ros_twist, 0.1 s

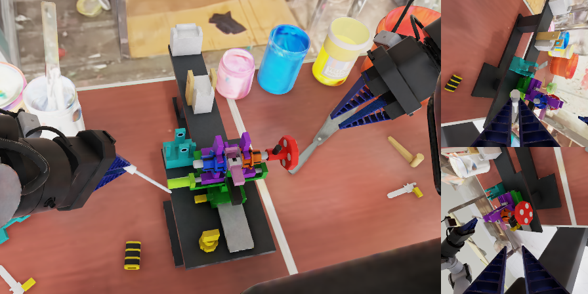R 354 -163 337, 4 70 -71, -38 -65 -66, 25. L 380 172 263, 40 -59 -70, 35 -60 71, 11. Camera 38 198 856, 49 -26 -83, -28 -95 14

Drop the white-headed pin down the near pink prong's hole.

right_twist: {linear: {x: 0.004, y: -0.104, z: 0.028}, angular: {x: 0.54, y: 0.08, z: -0.18}}
right_gripper: {position: 0.025}
left_twist: {linear: {x: -0.020, y: -0.169, z: 0.152}, angular: {x: 0.31, y: -0.91, z: -1.01}}
left_gripper: {position: 0.000}
